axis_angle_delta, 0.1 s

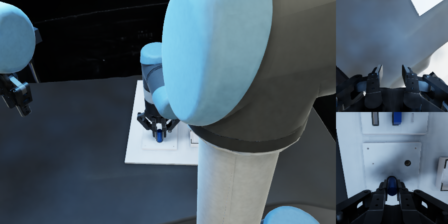R 409 -63 51, -4 0 -100, -19 -98 1, 15. L 328 247 310, 0 2 -100, -69 -72 -2, 36. Camera -124 0 723, 67 -11 -73, -16 -99 0

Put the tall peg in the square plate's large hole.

right position: -0.2 0.0 -0.3; rotation: 0.07 -1.00 0.00 3.0; gripper: 0.0
left gripper: 3.6
